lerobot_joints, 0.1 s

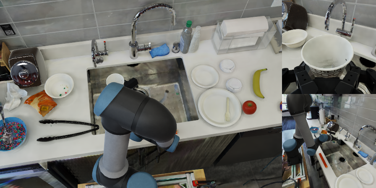R joints -214 -73 149 -201 -35 -50, 506 68 319, 73 50 -47, 57 -82 0, 72. Camera -210 31 1531, 48 -6 -88, -12 -99 0
{"j1.pos": -213.6, "j2.pos": -72.9, "j3.pos": 148.7, "j4.pos": -200.7, "j5.pos": -34.9, "j6.pos": -49.5, "grip.pos": 84}

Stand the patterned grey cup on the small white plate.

{"j1.pos": -220.0, "j2.pos": -70.8, "j3.pos": 147.4, "j4.pos": -205.7, "j5.pos": -37.4, "j6.pos": -44.2, "grip.pos": 85}
